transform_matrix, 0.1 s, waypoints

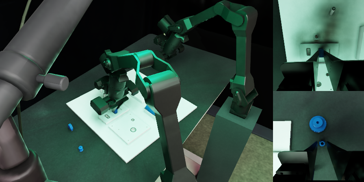R 419 -331 42, 43 -9 -90, -20 -98 0, 26. L 390 65 35, 20 -3 -98, -18 -98 0, 9. Camera -68 533 652, 46 -62 -63, -80 -60 0
right matrix: 0.884 -0.195 0.425 0.419 -0.175 -0.981 -0.085 -0.331 0.434 0.001 -0.901 0.042; gripper: 0.026
left matrix: 0.964 -0.176 0.198 0.390 -0.173 -0.984 -0.032 0.065 0.201 -0.004 -0.980 0.035; gripper: 0.009

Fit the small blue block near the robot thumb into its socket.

right matrix: 0.880 -0.202 0.431 0.419 -0.182 -0.979 -0.086 -0.331 0.439 -0.003 -0.898 0.042
left matrix: 0.964 -0.173 0.202 0.390 -0.169 -0.985 -0.037 0.065 0.205 0.001 -0.979 0.034; gripper: 0.022
